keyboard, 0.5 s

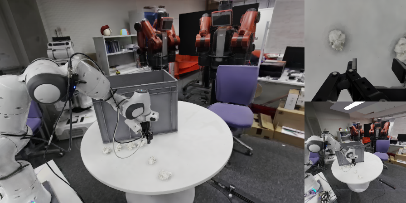R -85 623 826, -2 100 7, -58 -7 81, 62. Camera 745, -3 40 92, 100 7 0

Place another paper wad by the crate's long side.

> d14 f9 s28 k1 x1
